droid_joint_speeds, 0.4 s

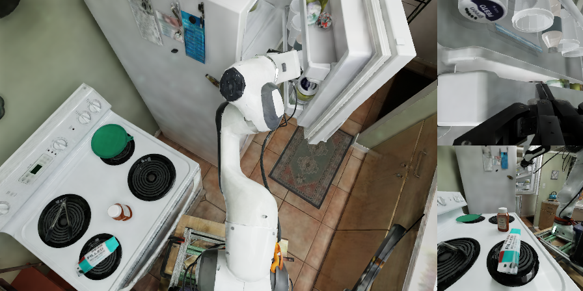R joints 12 -13 -6 -96 -44 130 51, 650 -34 577, 76 -44 -48, 51 86 1, 0. Camera 101 75 1159, 34 8 -94, 23 -97 0

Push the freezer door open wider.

[-0.06, 0.06, -0.10, 0.05, 0.01, 0.04, -0.04, 1.00]
